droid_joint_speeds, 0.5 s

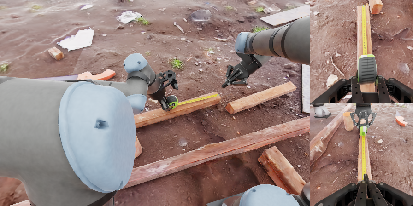R joints -114 -120 -94 -80 128 -126, 509 -464 128, -4 69 -72, 100 6 0, 0. L joints -112 -116 -105 -37 68 63, 494 -182 89, 3 -42 -91, -100 -5 -1, 36. Camera -16 9 768, 62 -16 -77, -26 -97 -1

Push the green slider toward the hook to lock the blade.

[0.42, 0.15, -0.45, 0.66, 0.11, 0.54, 1.00, 0.36, 0.21, -0.30, -0.06, -0.05, 0.39, 1.00]
